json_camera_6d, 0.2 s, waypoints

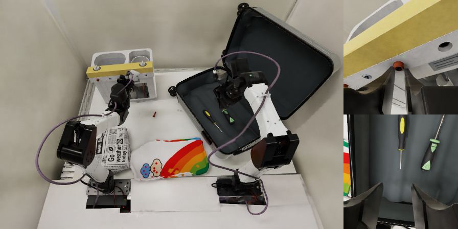R 243 -47 872, -25 17 95, 81 -50 30, 42. L -254 -177 962, -11 -83 54, 86 20 48, 12. Camera 949, -2 -53 -85
{"right": {"position": [0.243, -0.047, 0.872], "rotation": [-0.530, -0.848, 0.010, 0.810, -0.503, 0.301], "gripper": 0.042}, "left": {"position": [-0.254, -0.177, 0.962], "rotation": [0.503, -0.519, -0.691, 0.857, 0.195, 0.477], "gripper": 0.012}}

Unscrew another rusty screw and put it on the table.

{"right": {"position": [0.243, -0.047, 0.872], "rotation": [-0.531, -0.847, 0.010, 0.809, -0.504, 0.302], "gripper": 0.042}, "left": {"position": [-0.253, -0.179, 0.962], "rotation": [-0.045, -0.543, -0.839, 0.994, -0.106, 0.015], "gripper": 0.000}}
